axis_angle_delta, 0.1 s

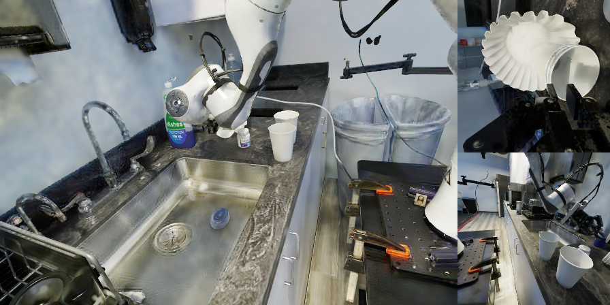R 679 -252 261, 13 -89 -45, -6 44 -90, 18. Camera 275 538 569, 39 -80 -46, -92 -37 -14

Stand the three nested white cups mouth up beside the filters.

position: 0.5 -1.3 -0.3; rotation: -0.99 -0.11 0.00 6.9; gripper: 1.8
